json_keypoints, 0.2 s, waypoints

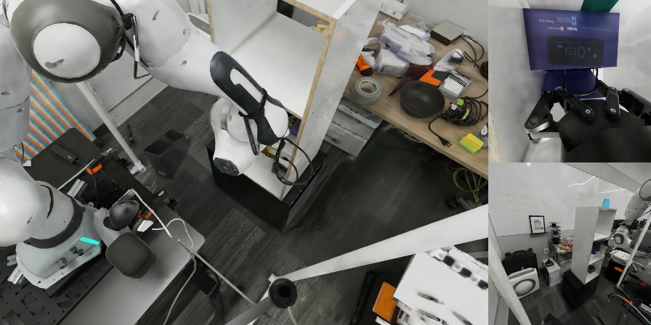R 664 -177 118, 94 16 -30, -16 99 4, 75. Camera 131 -477 877, 34 30 -89, 65 -76 0
{"arm": {"points": [551.3, -196.9, 153.8, 671.6, -224.1, 115.6, 656.5, -130.4, 119.5]}}

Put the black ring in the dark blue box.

{"arm": {"points": [568.0, -198.4, 139.9, 683.4, -207.2, 97.6, 674.6, -152.3, 98.8]}}
